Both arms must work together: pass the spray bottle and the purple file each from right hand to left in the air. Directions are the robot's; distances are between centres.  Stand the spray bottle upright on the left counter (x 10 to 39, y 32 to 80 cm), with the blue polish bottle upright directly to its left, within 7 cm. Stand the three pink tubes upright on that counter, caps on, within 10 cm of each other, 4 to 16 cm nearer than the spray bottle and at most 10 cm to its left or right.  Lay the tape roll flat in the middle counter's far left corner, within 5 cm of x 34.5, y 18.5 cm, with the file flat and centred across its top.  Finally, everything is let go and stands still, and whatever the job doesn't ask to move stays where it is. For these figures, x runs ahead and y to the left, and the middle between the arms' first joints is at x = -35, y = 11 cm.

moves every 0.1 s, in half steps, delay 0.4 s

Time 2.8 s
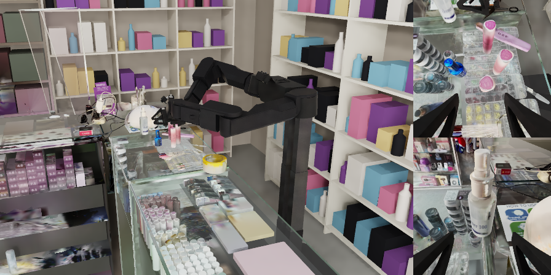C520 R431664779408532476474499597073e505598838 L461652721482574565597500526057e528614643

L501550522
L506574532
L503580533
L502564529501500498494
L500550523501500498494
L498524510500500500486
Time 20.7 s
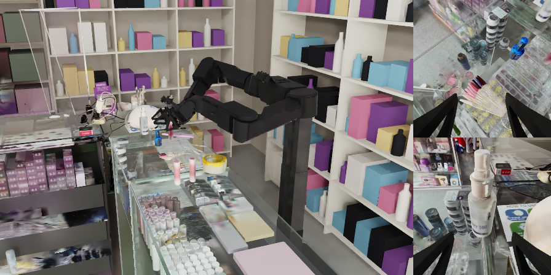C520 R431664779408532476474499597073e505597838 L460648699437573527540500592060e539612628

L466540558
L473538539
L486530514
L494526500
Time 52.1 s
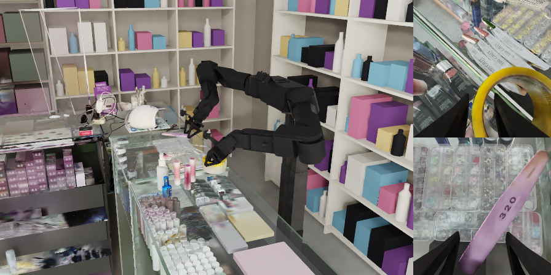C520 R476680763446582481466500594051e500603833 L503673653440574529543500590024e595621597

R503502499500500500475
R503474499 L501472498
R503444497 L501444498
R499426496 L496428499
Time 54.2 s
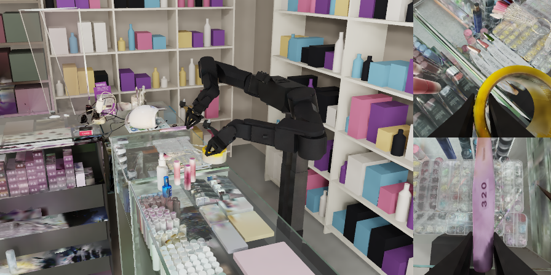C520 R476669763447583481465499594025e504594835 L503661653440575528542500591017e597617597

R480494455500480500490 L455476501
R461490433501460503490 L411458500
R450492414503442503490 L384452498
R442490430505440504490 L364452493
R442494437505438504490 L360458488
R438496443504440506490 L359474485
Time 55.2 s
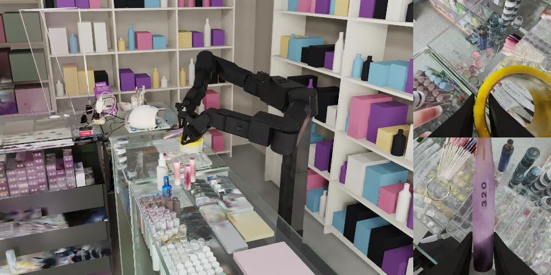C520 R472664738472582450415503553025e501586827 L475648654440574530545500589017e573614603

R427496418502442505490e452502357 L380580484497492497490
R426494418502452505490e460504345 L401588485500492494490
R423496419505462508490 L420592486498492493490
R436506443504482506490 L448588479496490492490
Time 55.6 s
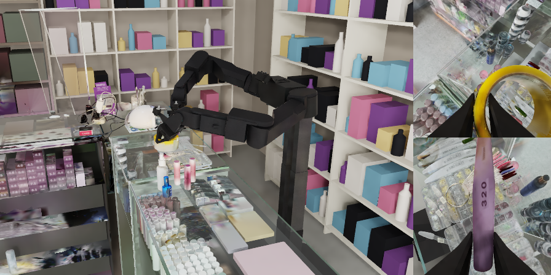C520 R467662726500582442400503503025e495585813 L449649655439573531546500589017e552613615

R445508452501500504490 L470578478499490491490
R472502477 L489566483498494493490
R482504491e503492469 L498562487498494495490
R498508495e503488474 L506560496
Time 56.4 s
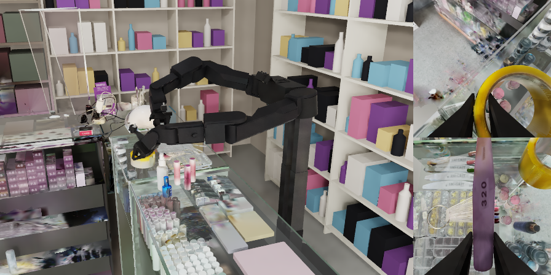C520 R453659706520581445406501467025e487588780 L427667653437572529542500591017e532618637

R500506500 L503514499
R499504502e505490485 L501484498
Re505488485 L499454497
L510412508499514502500
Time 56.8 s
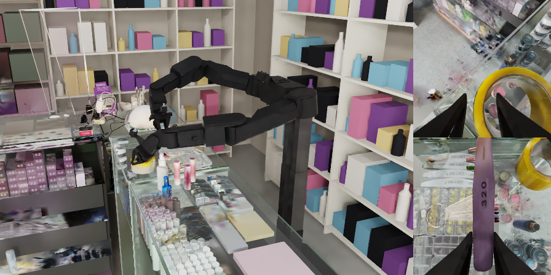C520 R453659705520582446406500466025e488587778 L427670653438572530542499591038e532619637

R499492497 L525392518499530504500
R499494497 L556408522501546504506
R499496497 L576430532501556503506
L598474540500562500509
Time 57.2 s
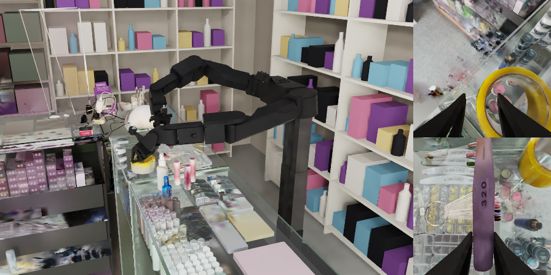C520 R453661706520583448406501466025e488586776 L428665652440574530544499590039e532616637

L607498551501566503507
Re504490489 L604520553502556501500
Re505490487 L596538547501544498500
R499504502 L577552539499528496500
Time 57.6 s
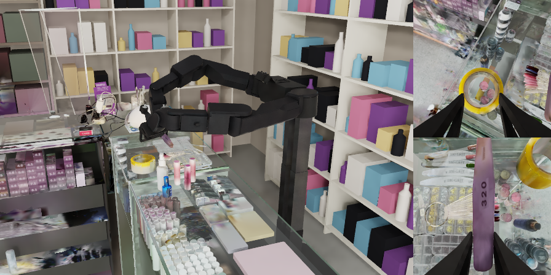C520 R453660706520582447406500466025e488586776 L441646659453572551573500568044e537609630

L557550531500512494500
L534534519499506496500
L517524511499506497500
L505522504
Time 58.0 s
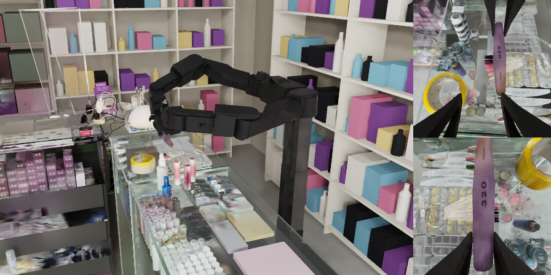C520 R453660705520582447406500466025e489584775 L459645668472570565593502538048e543610624

L502524501
L502526501
L502524501
L501520503
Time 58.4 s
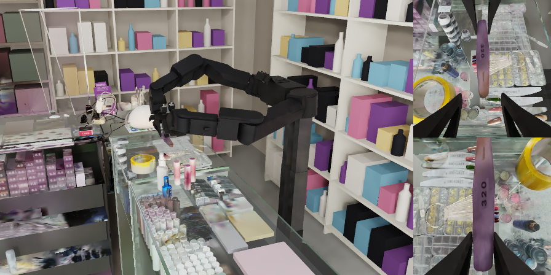C520 R453660705520582447406500466025e489584774 L465647671475570567594502534048e546612620

L499512502
L499508502
L499506502
L500504500
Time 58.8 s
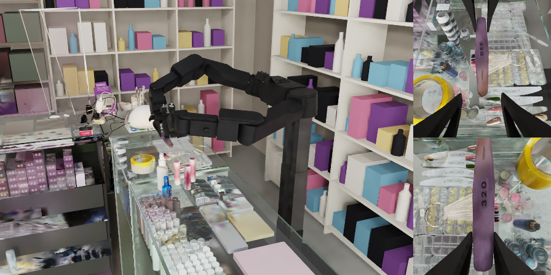C520 R453660706520582447406500466025e489584774 L465649671475570567594501533048e546613620

hold
hold
hold
L495516513
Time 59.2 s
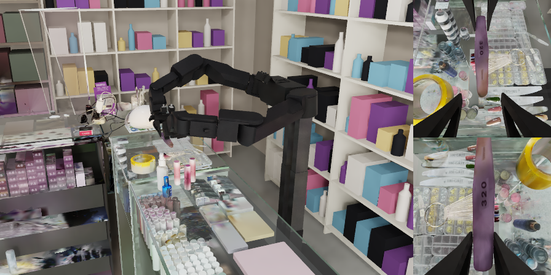C520 R453660706520582447406500466025e489584774 L465650671476570567594501533048e546614620

L491530524
L493540536
L491538537
L494526530
L494520528
L497508514502500501488
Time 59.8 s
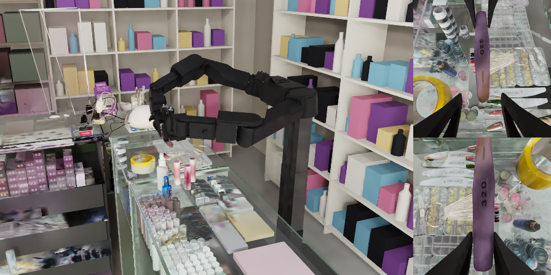C520 R453660706520582447406500466025e489584774 L464655674476571566594501533048e544616622

L500500506502500501488
L499494502502498501493
L500492500
L502494501
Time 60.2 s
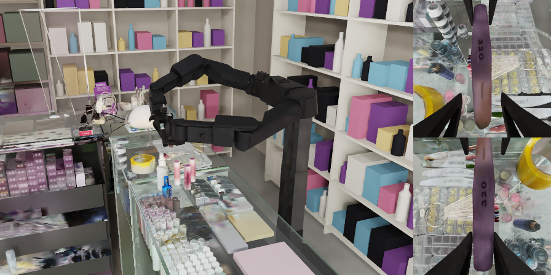C520 R453660706520582447406500466025e489584774 L463661679476571566594500533046e542620624

L504494501
L502494501502500501464
L502496501500500500464
L499498496500500500478
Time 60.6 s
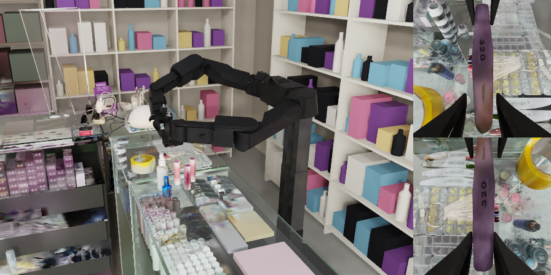C520 R453660706520582447406500466025e489584774 L462661679476571566594500534036e542621624

L501498496500500500478
L498498495500498500478
L499498496
hold
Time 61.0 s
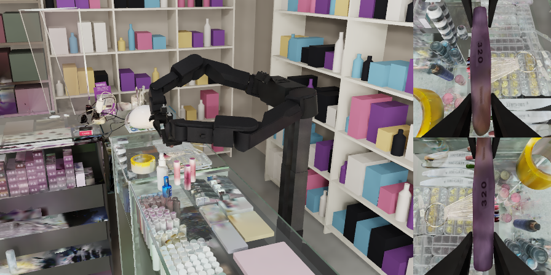C520 R453660706520582447406500466025e489584774 L462661680476571566594500534023e542621624

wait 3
R499500502500500500522
R499500502500500500522
R499498502500500500520
hold
L498500506
L500500506
L499500504
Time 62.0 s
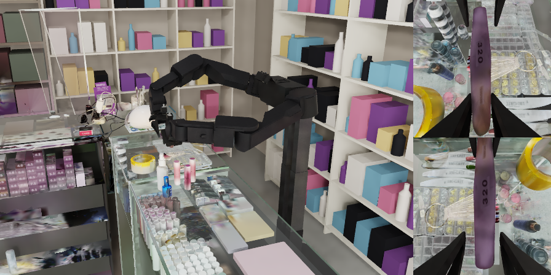C520 R453660705520582447406500466044e489584774 L463661679476571566594500534023e543621624

R495478515 L499500504
R490458528 L499500504
R470430559 L485500482500490500490
R455418590499506504500 L471500456500476500490
R445430599498508506500 L454500422500450500490
R451446593499506504500 L448504396500430500490
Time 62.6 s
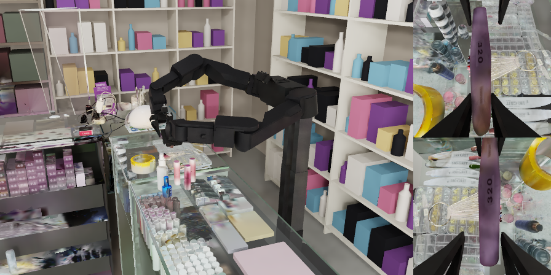C520 R454659706522582448407502464045e489583775 L462661679476571566594500535023e543621623

R465466566 L462512399500436500490
R473474546 L469522421498448499490
R486484522 L476532455500472500490
R490492509 L487540472500492500490
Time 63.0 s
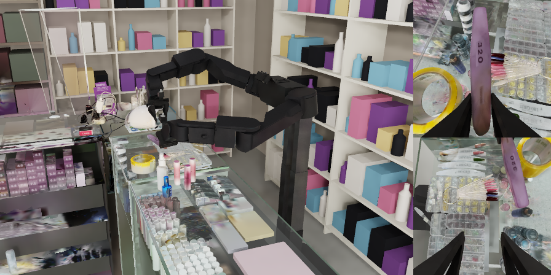C520 R448645722521583448407502464045e491578783 L453660669458570558581500559023e544621622

R497498503 L492550474499494497490
R499498504 L497552484499494496490
R499498504 L503536497499500496524
R499498504 L502524501499500497524
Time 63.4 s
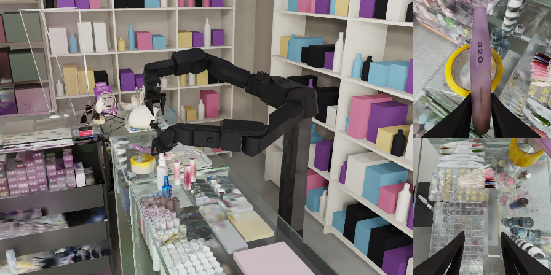C520 R444641730520583448406501465045e491578787 L447662655442570542559501580023e549623618

R499500504 L501510498498498499521
L503506497
L513480492
L520452486
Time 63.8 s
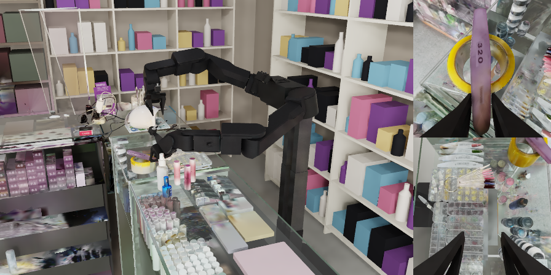C520 R444641730520583447406501466045e491578787 L446668653442570542558500582033e549625619

L538426471
L549406454
L548426456
Re503492492 L540454466
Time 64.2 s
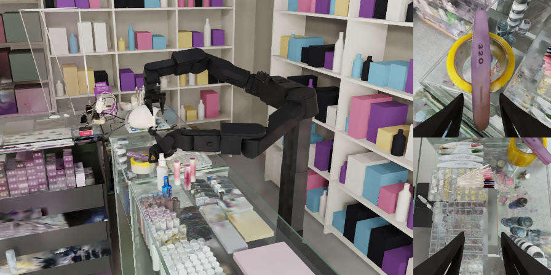C520 R444641730520583447406501466045e491578787 L447667653443571541558499582044e550624618

Re503492492 L523480489
L509486499
R502498494 L503490499
R502498494 L501490496
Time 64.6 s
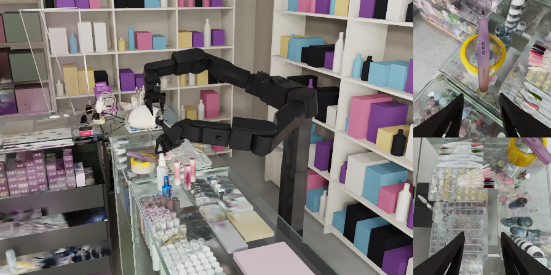C520 R444641730520581445406500466045e491578787 L456654645442571540557500582044e558620611

R502498494 L501490496
R501498496 L501490496
L502492494
L500494494
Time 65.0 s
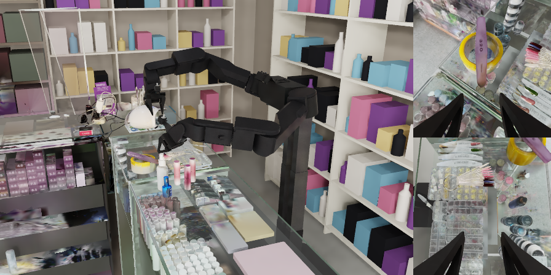C520 R444641731519583447406500466045e491578787 L457654645442571541557500582044e560619610

L499498496
hold
hold
hold
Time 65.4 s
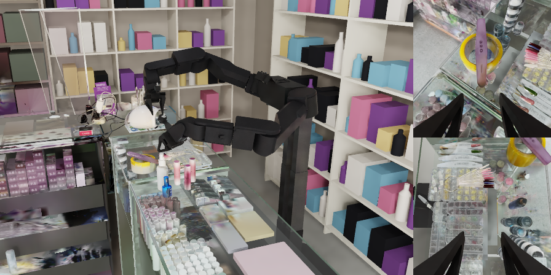C520 R444641730520582447406500466045e491578787 L457653645442571541557500582044e560619609

hold
hold
hold
hold
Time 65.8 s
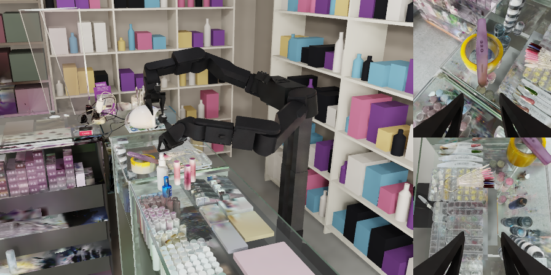C520 R444641730520582447406500466045e491578786 L457652645442571540557500582044e561619609

hold
hold
hold
hold
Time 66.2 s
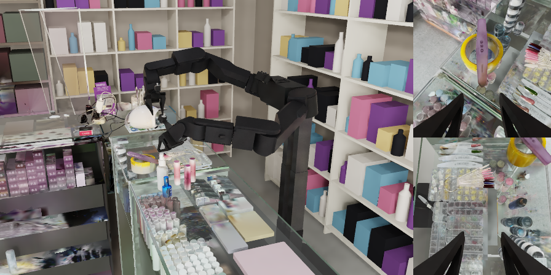C520 R444641730520582447406500466045e491578786 L457652645442571540557500582044e561619609

hold
hold
hold
hold
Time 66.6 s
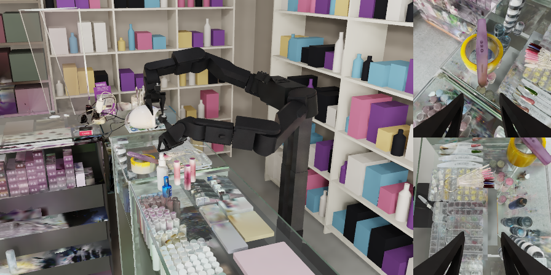C520 R444641730520582447406500466045e491577786 L457652645442571540557500582044e561619609

done
